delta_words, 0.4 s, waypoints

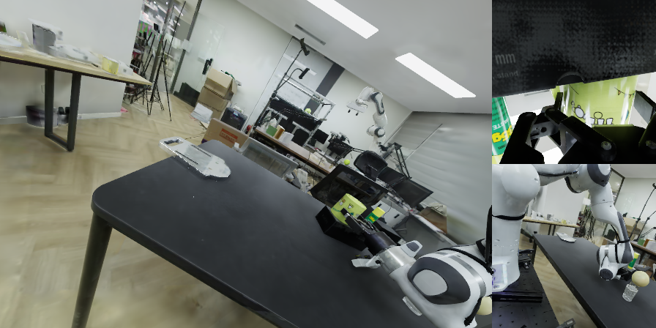R 578 186 505, -29 -4 96, -96 1 -29, 84. Camera 306, 20 36 91, 88 -48 0

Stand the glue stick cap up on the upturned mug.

R right 4 up 7 near 24 tipnear 4 cw 1 tipright 1
